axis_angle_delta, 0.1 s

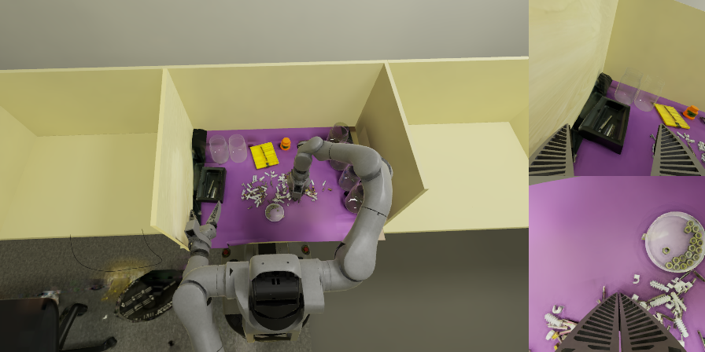R 434 -145 19, -15 3 -99, 23 97 -1, 0. L 348 265 157, 92 1 -39, 14 -94 30, 119. Camera -121 33 1352, 46 -2 -89, -4 -100 0

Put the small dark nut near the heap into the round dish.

right position: -0.2 0.0 -0.2; rotation: 0.36 0.46 0.81 0.4
left gripper: 11.9
